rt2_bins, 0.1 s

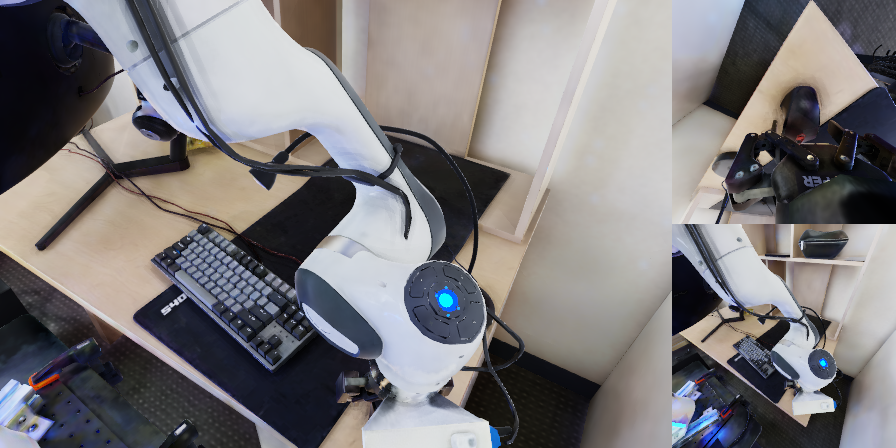R 395 -337 3, 20 19 -96, -63 77 2, 88. Camera 88 -464 609, 62 44 -65, 58 -82 0

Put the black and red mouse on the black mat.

0 128 128 128 128 128 128 11
